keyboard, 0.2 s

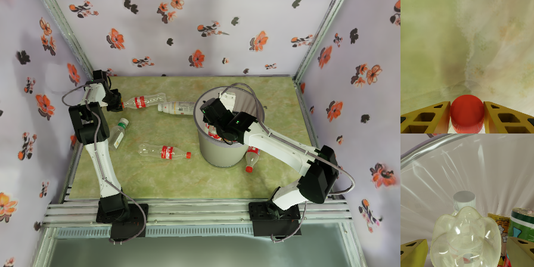R 77 699 507, -1 61 79, 99 14 -10, 70. L -410 907 709, 11 93 35, -18 -33 93, 28. Camera 942, 0 86 51, 100 0 0

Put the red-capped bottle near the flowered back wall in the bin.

R> d16 r28 w8 i1 e2 j3 L> d2 r15 w1 i1 x6
